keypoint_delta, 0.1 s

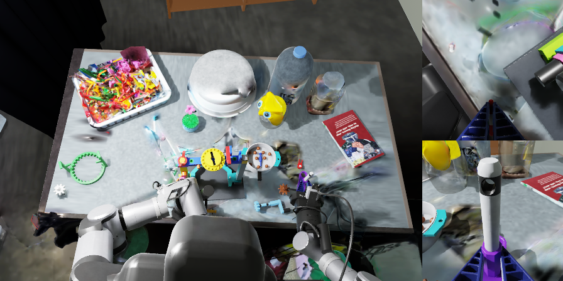R 392 1239 376, 11 30 95, 99 -1 -11, 20. L -85 1277 276, -19 97 12, 52 -1 85, 6. Camera 1326, 2 91 40, 100 -2 0

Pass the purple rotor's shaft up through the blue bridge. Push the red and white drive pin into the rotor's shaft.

R505472489488501498459504506 L489490483510495517514499530
